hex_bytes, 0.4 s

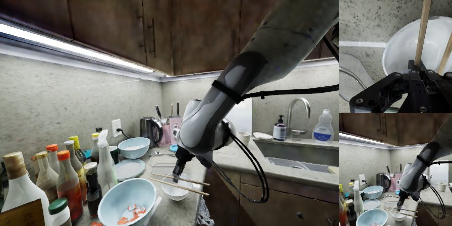R 13 352 445, -28 95 11, -37 0 -93, 6. Camera 571, -1 15 99, 100 5 0

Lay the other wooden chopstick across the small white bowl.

7FD805801806807806FEB
